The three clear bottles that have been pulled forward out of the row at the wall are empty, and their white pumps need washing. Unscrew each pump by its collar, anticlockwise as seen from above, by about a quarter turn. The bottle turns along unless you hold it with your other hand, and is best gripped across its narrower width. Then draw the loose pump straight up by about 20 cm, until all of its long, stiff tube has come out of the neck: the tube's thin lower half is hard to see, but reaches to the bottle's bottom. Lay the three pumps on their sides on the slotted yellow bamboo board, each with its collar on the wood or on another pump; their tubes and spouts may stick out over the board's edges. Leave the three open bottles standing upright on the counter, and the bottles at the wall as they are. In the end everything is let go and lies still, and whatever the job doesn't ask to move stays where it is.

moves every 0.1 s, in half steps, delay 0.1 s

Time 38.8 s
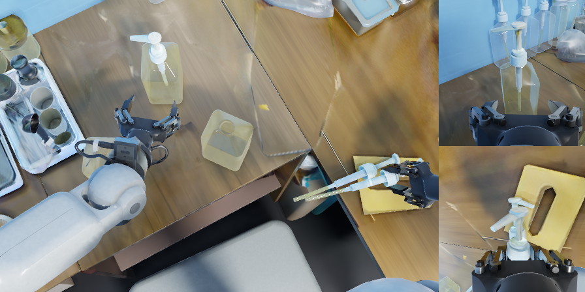C574 R592785312457583535525548416039e645681207 L465764352509554584599502488088e397685237

R514540478492508503490e481538479 L507506509501488498500
R512532483493506501490e475548472 L499504508500488500500
R505518493497506501490 L497500507500494500500
R502516501 L498502506501496498500
R503520499 L495502507500494500500
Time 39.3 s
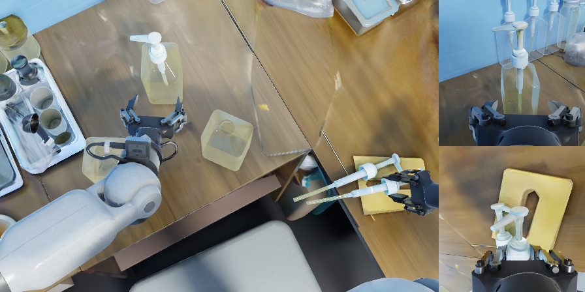C574 R594791308457584532520544413039e642687203 L468765353505554584600500494088e399688240

R503520497e478542486 L496502505500494500500
R501518498e471548481 L498500506
R498514504 L494502504500494500500
R500516500 L493500506500494500500
R503514499e483526493 L496500505
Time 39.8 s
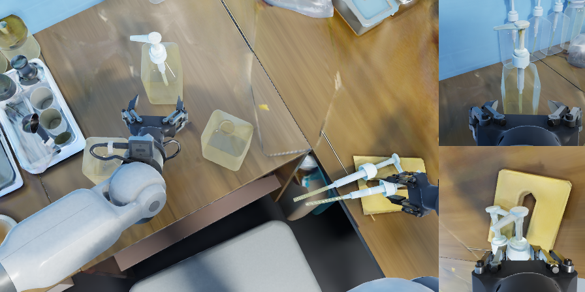C574 R594795308457584533520544413039e639694201 L468765354502554584600499498088e400689241

R503510499500500500516e481530490 L491500505
R501504503499502502516 L492500503
R504502502500502500513 L494500504
L495500502
hold
